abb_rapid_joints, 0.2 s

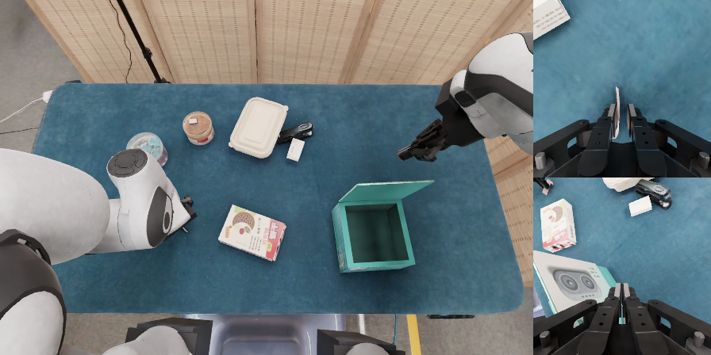R joints -9 -1 -6 -129 28 114 -134, 476 -282 235, -6 47 -88, 85 -44 -29, 1. L joints -12 5 12 -164 -9 163 99, 324 259 26, -10 -3 -99, -71 70 5, 13. Camera 148 10 847, 37 2 -93, 8 -100 1
T_ROB_R: MoveAbsJ [-8.9,-0.8,-6.2,-129.2,28.3,113.9,-133.9], vmax, fine, tool0;
T_ROB_R: g_MoveTo 1.5;
T_ROB_L: MoveAbsJ [-11.9,4.9,12.3,-164.3,-9.4,163.2,98.8], vmax, fine, tool0;
T_ROB_L: g_MoveTo 13.4;

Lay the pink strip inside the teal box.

T_ROB_R: g_MoveTo 0.0;
T_ROB_L: MoveAbsJ [-12.0,6.8,11.1,-163.1,-11.1,163.8,99.2], vmax, fine, tool0;
T_ROB_L: g_MoveTo 0.5;
